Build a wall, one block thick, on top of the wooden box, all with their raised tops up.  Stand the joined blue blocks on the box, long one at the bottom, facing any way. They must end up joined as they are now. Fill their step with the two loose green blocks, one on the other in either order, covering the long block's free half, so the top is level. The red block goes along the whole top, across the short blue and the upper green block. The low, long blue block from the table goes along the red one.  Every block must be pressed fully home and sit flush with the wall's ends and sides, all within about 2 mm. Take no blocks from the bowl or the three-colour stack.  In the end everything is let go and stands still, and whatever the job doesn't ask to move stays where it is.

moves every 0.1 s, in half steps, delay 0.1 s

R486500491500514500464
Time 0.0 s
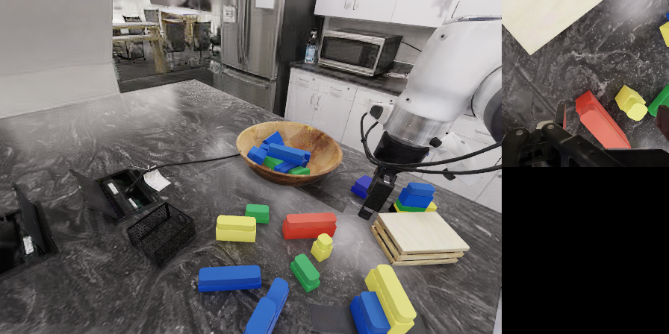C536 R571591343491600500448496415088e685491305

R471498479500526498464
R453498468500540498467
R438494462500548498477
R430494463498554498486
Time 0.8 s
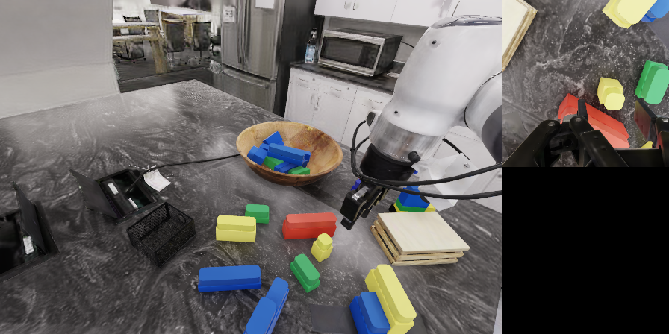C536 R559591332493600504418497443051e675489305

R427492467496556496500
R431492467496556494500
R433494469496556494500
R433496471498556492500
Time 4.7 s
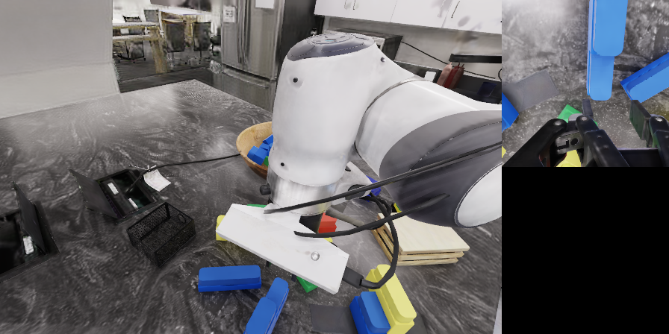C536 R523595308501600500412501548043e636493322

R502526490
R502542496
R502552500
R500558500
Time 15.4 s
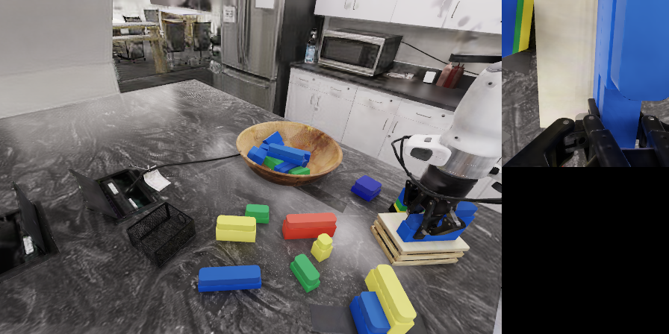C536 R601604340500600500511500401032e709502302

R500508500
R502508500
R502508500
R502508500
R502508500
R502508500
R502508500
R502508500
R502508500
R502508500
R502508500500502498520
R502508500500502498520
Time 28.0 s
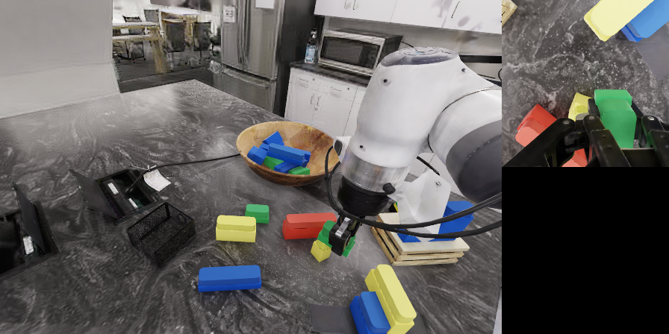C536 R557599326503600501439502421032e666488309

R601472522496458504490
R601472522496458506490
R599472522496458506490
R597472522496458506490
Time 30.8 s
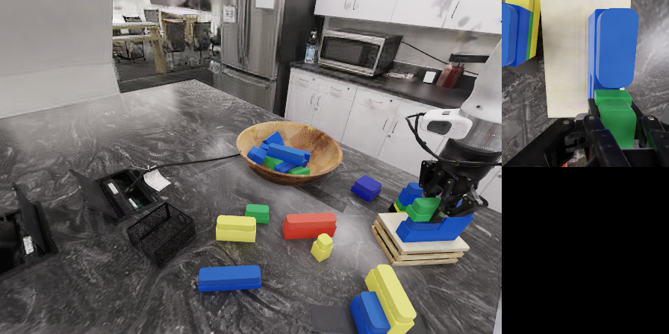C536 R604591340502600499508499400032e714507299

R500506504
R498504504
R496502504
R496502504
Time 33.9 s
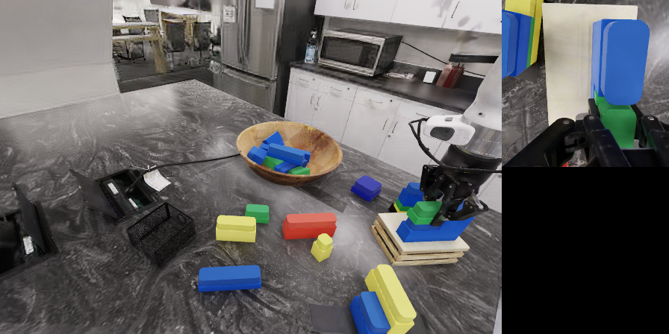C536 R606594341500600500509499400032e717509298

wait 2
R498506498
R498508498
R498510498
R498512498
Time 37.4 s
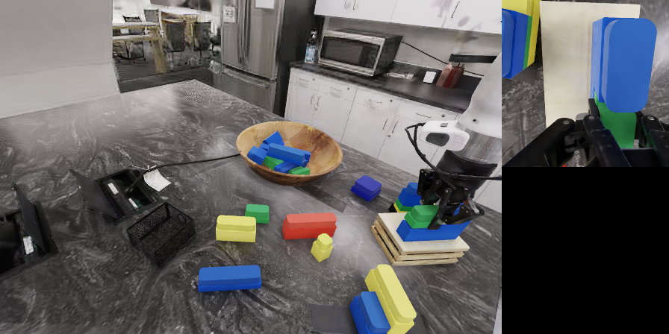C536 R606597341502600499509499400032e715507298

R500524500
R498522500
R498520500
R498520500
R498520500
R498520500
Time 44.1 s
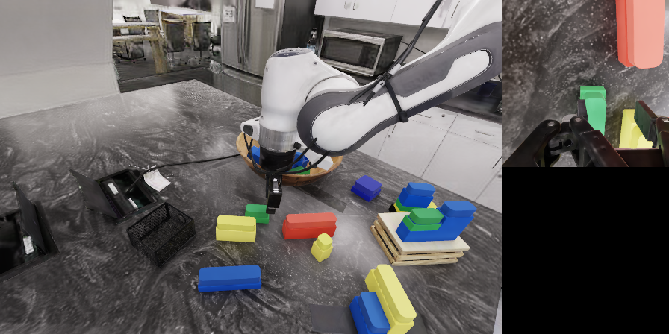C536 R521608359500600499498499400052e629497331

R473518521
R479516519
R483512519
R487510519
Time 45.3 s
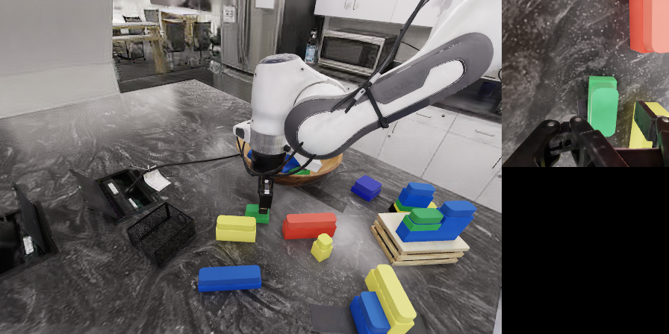C536 R517610362500600500498500400052e625500332

R502496500
hold
R504498498
R504498498
R504498498
R504498498
R504498498
R504498498
R504514500
R504530502
R504544502
R504552502
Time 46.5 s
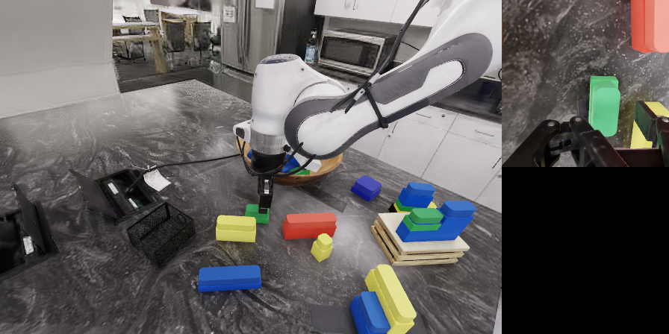C536 R517611362500600500498500400052e624500332

R502552502
R500548502
R498534502
R498528502
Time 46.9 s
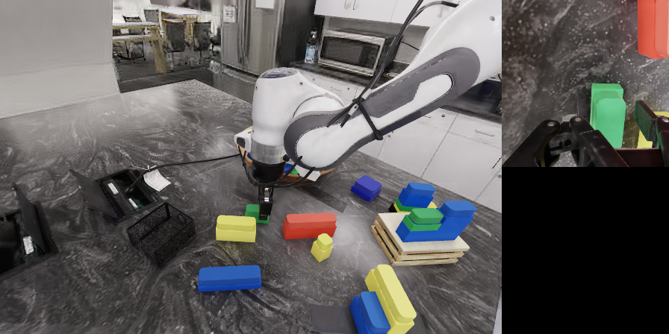C536 R518617362500600500498500400052e623501333

R500526502
R500528502
R500526502
R500526502
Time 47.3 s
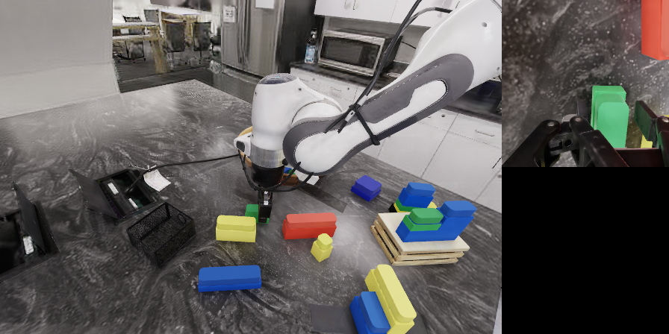C536 R517619362500600500498500400052e622502333

R500524502
R500520502500500500491
R500518502500500500491
R500514502500500500493
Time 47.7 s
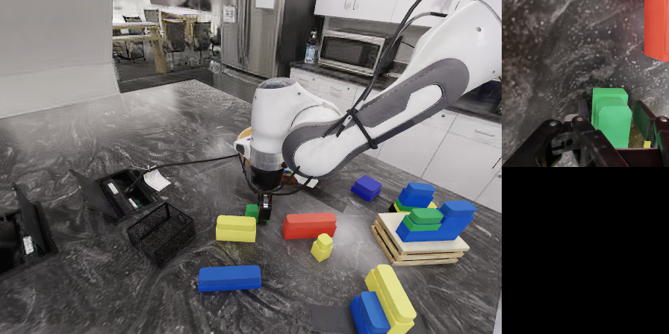C536 R517621362500600500498500400043e621502334

R500512502
R500512502
R500512502
R500512502
R502508502
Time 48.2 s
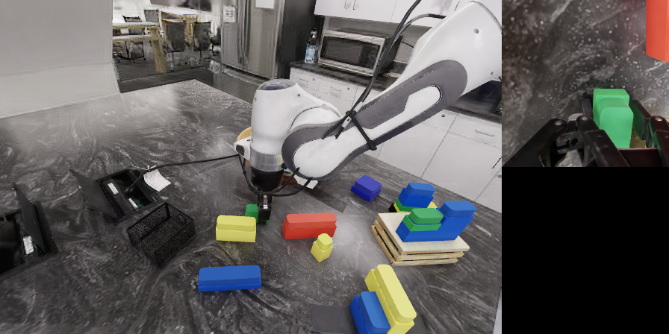C536 R517622362500600500498500400042e621503334

R500504500
hold
R500498500500500500460
R500498500500500500460
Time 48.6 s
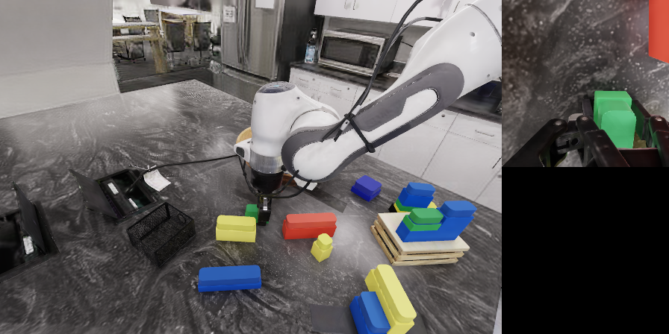C536 R517623362500600500498500400039e620503334

R500498500500500500460
R500498500500500500468
R500498500500500500468
R500498500500500500468
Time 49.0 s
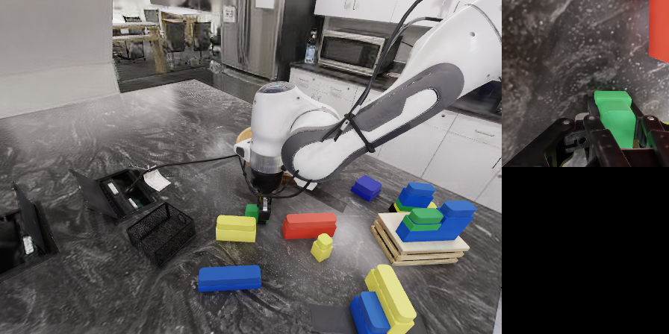C536 R517623362500600500498500400032e621503334

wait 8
R500474500
R500450500
R516414495
R534386491500496496490
R555390484500496494490
R571404479498494494490
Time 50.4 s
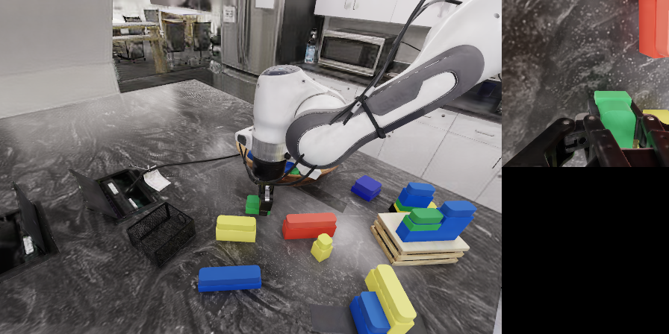C536 R519610362500600501498501400032e626499332

R587432474498494496490
R599454470498494496490
R607468468496494494490
R611470465496494494490
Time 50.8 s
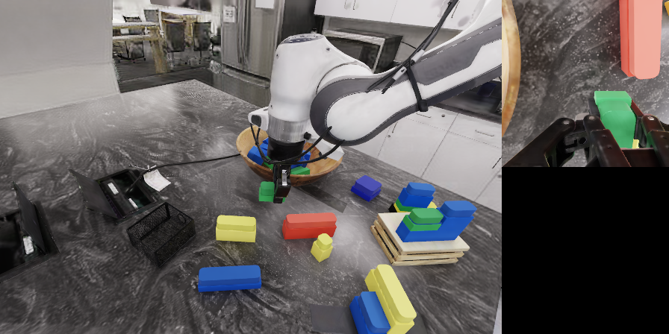C536 R529601360501600502500502400032e637493328

R611470465496494496490
R609468466494494498490
R609468466494496498490
R611466465494496498490
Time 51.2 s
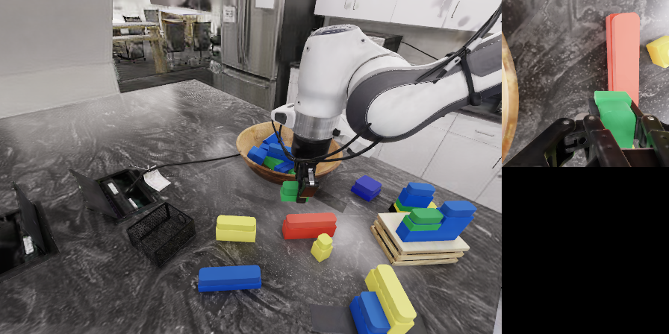C536 R540597357503600502502502400032e647490324

R609466466494496498490
R609466466494494498490
R607468466494494498490
R607468468496494498490
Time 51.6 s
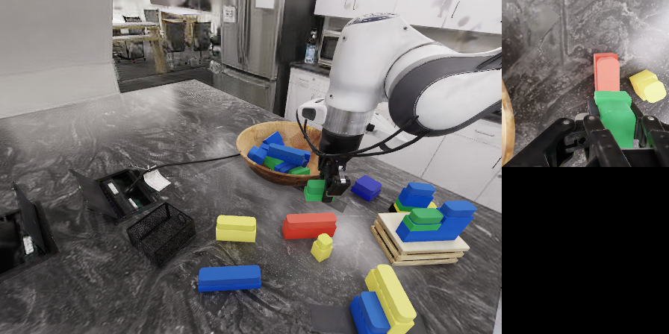C536 R555592354504600502503502400032e661488318

R605468468496496498490
R605468468496496498490
R605470468494496500490
R605474468494494500490
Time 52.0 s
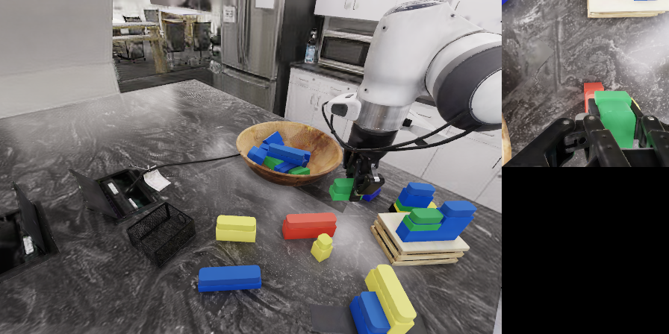C536 R568587351506600503505503400032e675488313

R605478466494494500490
R605484464494494500490
R605490464494494500490
R603494462494494500490
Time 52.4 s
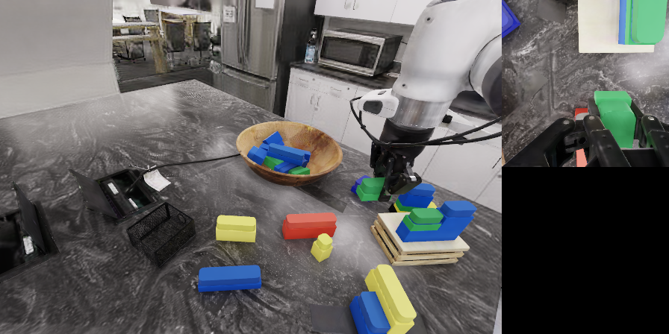C536 R582585348507600503507502400032e688492308

R597500464494496500490
R587504466494496502490
R575506469494496502490
R551504476494496502490
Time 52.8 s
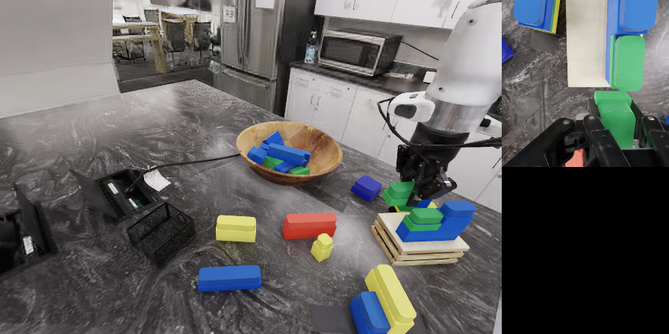C536 R594585345508600503507502400032e700497303

R541504476494496502490
R535504479494496502490
R533504479494496500490
R531504481494496500490
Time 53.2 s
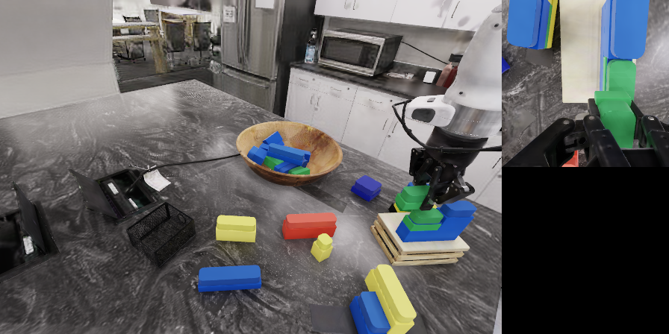C536 R599585344507600503508502400032e706500301

R527502481494496500490
R525502481494496500490
R525502481494496500490
R525502483494496500490
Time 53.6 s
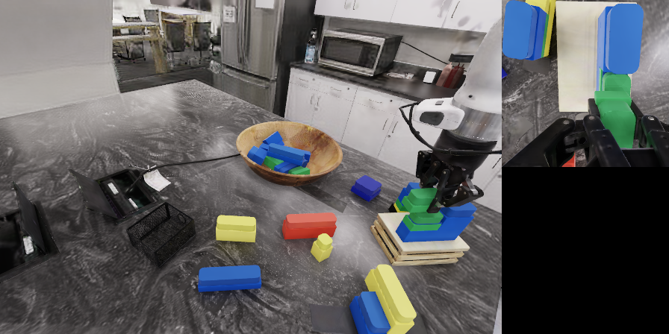C536 R602586343508600503508502400032e709503300

R519500483494496500490
R513500485494496500490
R510498488494496500490
R508498488494496500490
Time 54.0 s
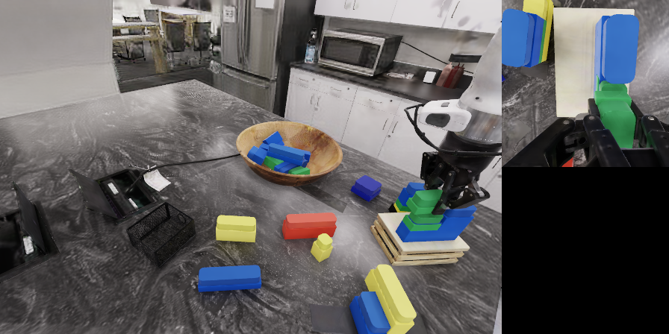C536 R604586342507600503508502400032e711504299

R506498488494496500490
R506498488494496500490
R504500488
R502500492
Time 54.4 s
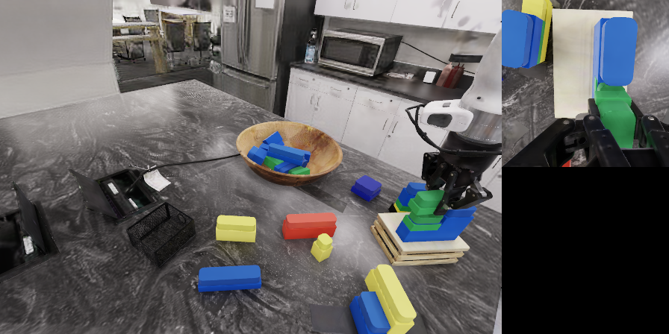C536 R605586341507600502510501400032e712505299

R502500494
hold
hold
hold
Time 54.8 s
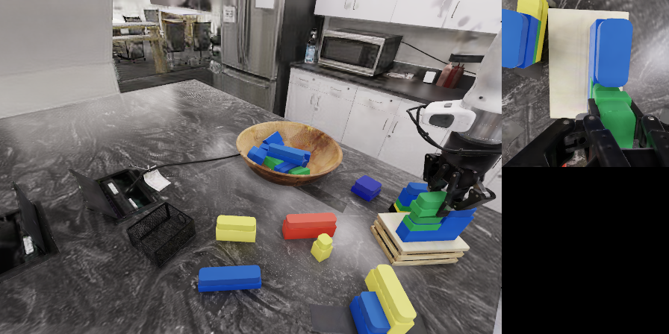C536 R605586340507600500510500401032e712505299

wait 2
R504506502
R508512502
R508512502
R504508504
R500504504
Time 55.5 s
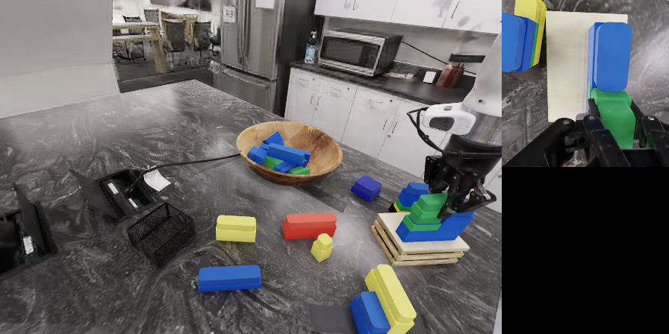C536 R606588340508600500510499401032e713506299

R498502504
R498502506
R498504506
R496504506
R496504506
R496504506
R496504506
R494504506
R496504506
R496504504
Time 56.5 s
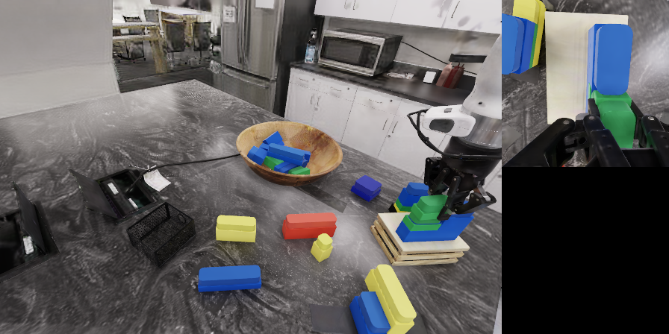C536 R606588340507600500510499401032e713506299

R498504504
R500504504
R500502504
R500504504
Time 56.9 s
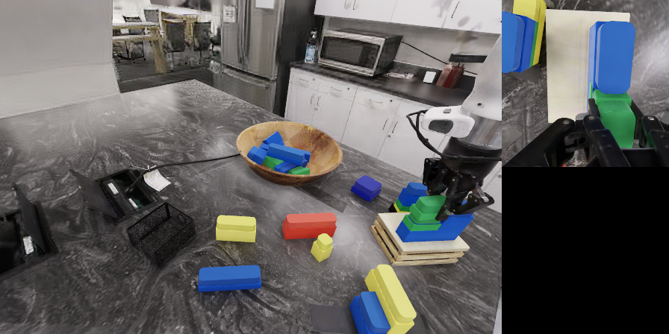C536 R606589340507600500510499401032e713506299

R502506504
R502508502
R502510502
R502514502502502500490
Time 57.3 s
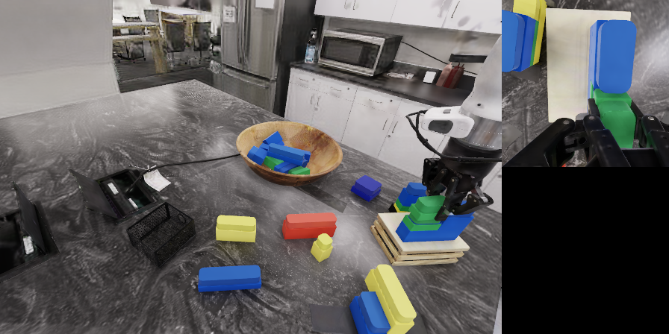C536 R606589340506600500510500401032e713506299

R504518502500502502490
R504516502
R506514500
R508514500
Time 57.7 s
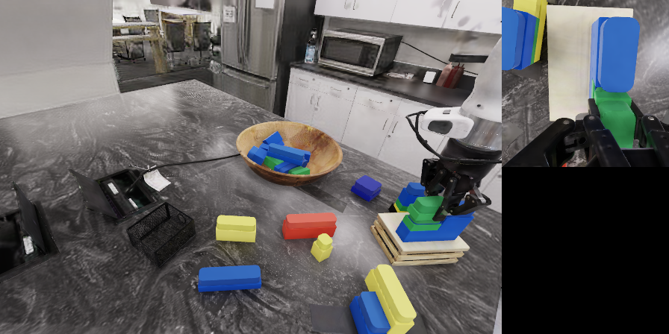C536 R605590341505600501510500401032e714506299

R508514500
R508514500
R508514500
R508514500
R508514500
R506512500
R506512500
R506512500
R506512500
R506512500
R506512500
R506512500
R506502500
R506494500
R502482498500500494490
R496472498500500492490
R496472498500500492490
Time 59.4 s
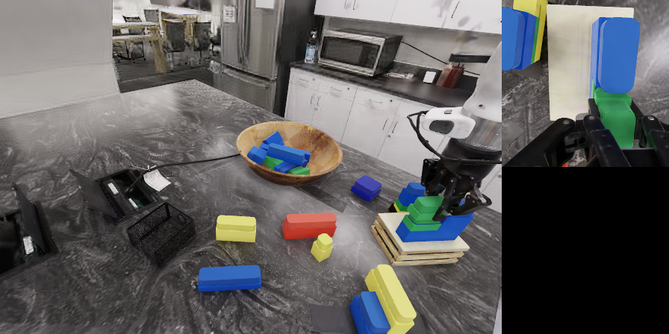C536 R605590341504600501510500401032e714507298

R496474498500500492490
R496474498500500494490
R496474498500500494490
R494476500
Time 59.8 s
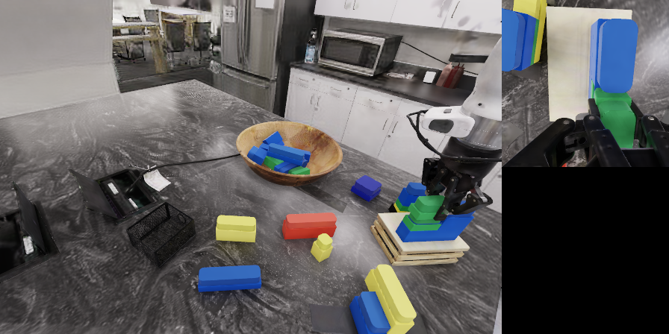C536 R605588340506600500510499401032e713506299

R494482500
R496490500
hold
hold
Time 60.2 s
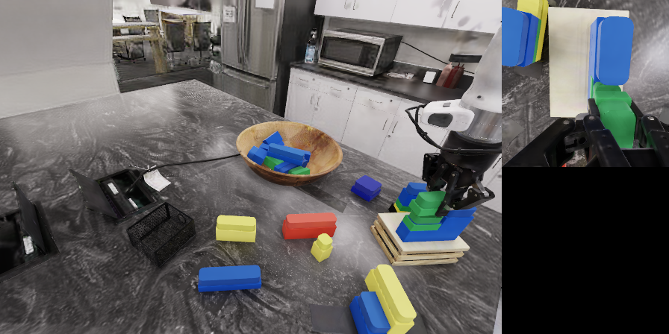C536 R604586340507600500511499401032e712505299

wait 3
R508508500
R512512502
R512514502
R512514502
R510512502
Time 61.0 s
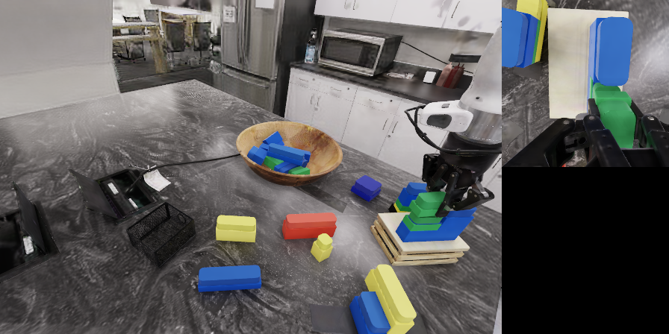C536 R605587340508600500511499401032e711504299

R508510502
R508510504
R508510504
R506510504
R502508504
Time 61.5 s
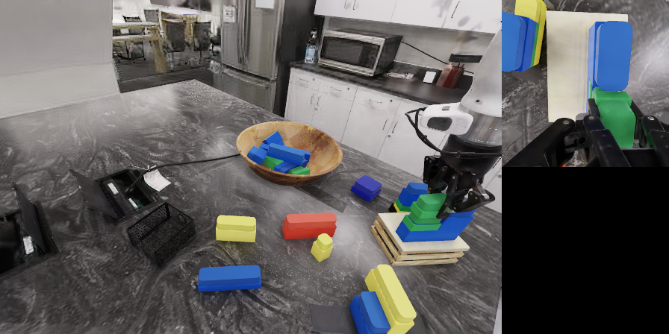C536 R606588340508600500510499401032e712505299

R498506504
R496504504
R494504504
R494504504
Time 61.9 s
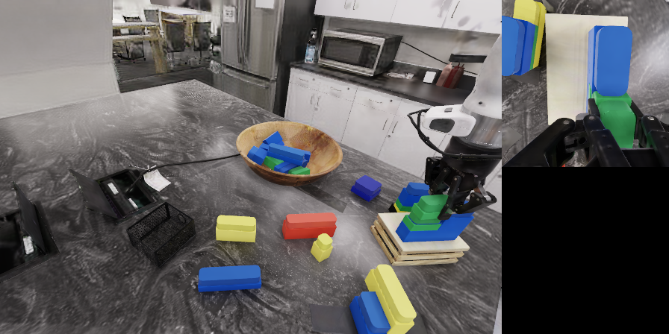C536 R607588340508600500510500401032e713506298

R496504502
R498504502
hold
hold
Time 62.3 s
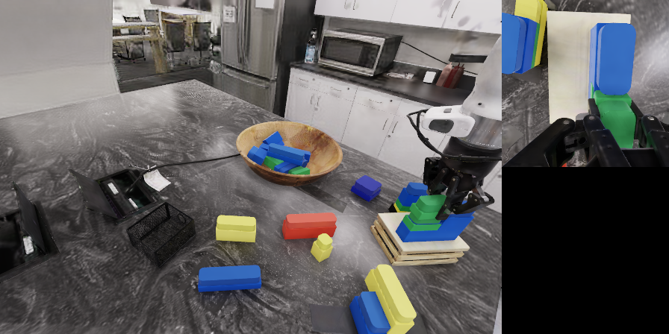C536 R606589341507600501510500401032e713506298

R500502500
R500504500
R500506500
R500508500
R500510500
R500512500500500502490
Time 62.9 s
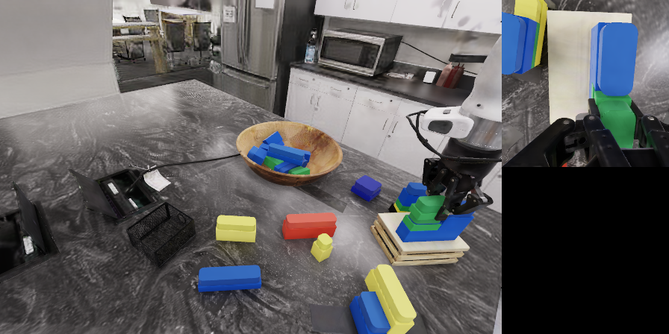C536 R606589341507600501510500400032e713506298

R500516498500500504490
R502514498
R502510498
R502506498
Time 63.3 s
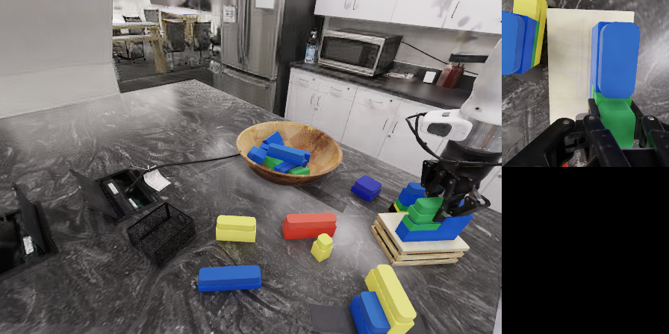C536 R606591341505600501510500400032e714506298

R502502498
hold
hold
hold
hold
